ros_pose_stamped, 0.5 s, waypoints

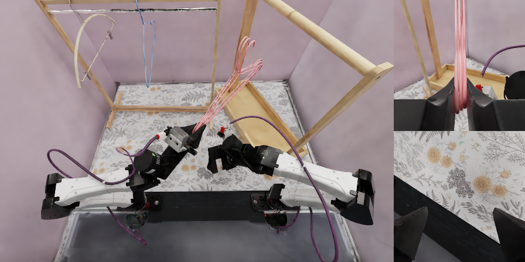R 139 -50 138, 41 51 -76, 41 -85 -34, 93. L 172 20 383, 71 -63 32, -65 -76 -5, 11. Camera -131 25 852, 52 2 -86, 0 -100 -2
right_pose: {position: {x: 0.1388, y: -0.0500, z: 0.1378}, orientation: {x: -0.924, y: -0.159, z: -0.263, w: 0.228}}
right_gripper: {position: 0.0926}
left_pose: {position: {x: 0.1723, y: 0.0204, z: 0.3828}, orientation: {x: 0.538, y: -0.221, z: 0.768, w: 0.269}}
left_gripper: {position: 0.0107}

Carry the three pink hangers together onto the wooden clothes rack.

right_pose: {position: {x: 0.1390, y: -0.0499, z: 0.1381}, orientation: {x: -0.924, y: -0.160, z: -0.263, w: 0.228}}
left_pose: {position: {x: 0.3372, y: -0.0875, z: 0.4038}, orientation: {x: 0.452, y: -0.300, z: 0.719, w: 0.435}}
left_gripper: {position: 0.0000}
